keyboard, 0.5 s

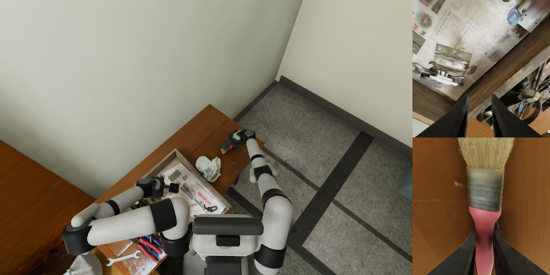R 162 1222 683, -8 99 12, -53 -14 84, 17. L -249 1084 328, 0 100 0, -6 0 -100, 23. Camera 1244, -1 86 51, 100 1 0

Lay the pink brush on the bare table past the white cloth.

R> a4 r20 s5 k1 q1 z15 L> d58 f32 s5 q8
